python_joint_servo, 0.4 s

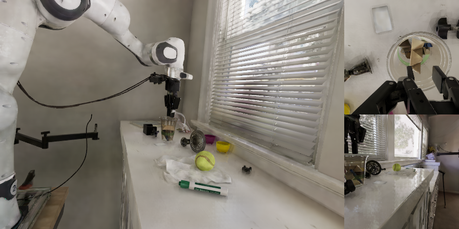R joints 33 14 -7 -97 2 112 19, 568 289 129, 1 1 -100, -13 99 1, 33. Camera 310 -578 246, 29 95 -13, 96 -28 9
arm.servo_j([0.573, 0.249, -0.115, -1.690, 0.027, 1.956, 0.338])
arm.gripper.move(0.033)

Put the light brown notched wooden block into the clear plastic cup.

arm.servo_j([0.570, 0.239, -0.118, -1.500, 0.026, 1.738, 0.344])
arm.gripper.move(0.073)
